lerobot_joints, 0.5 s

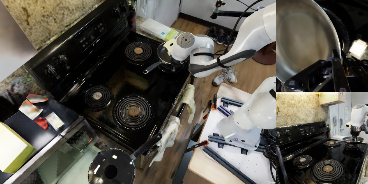R joints -6 -8 -4 -148 -43 147 4, 467 -130 127, 16 -40 -90, -35 83 -43, 6. Camera 312 557 882, 27 -46 -85, -86 -51 0
{"j1.pos": -6.4, "j2.pos": -8.1, "j3.pos": -3.7, "j4.pos": -148.1, "j5.pos": -42.8, "j6.pos": 147.3, "j7.pos": 3.6, "grip.pos": 6}

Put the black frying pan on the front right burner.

{"j1.pos": -7.7, "j2.pos": -3.8, "j3.pos": -3.9, "j4.pos": -148.5, "j5.pos": -47.9, "j6.pos": 151.6, "j7.pos": 9.0, "grip.pos": 0}
